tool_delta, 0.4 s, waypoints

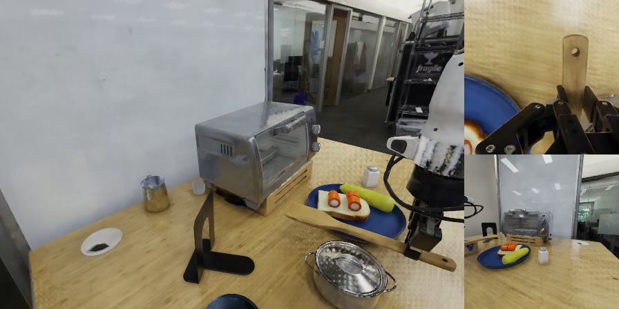R 327 339 311, -1 100 -2, -57 -2 -82, 23. Camera 422, -1 41 91, 100 3 0

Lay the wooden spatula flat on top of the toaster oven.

R504490355503500535477
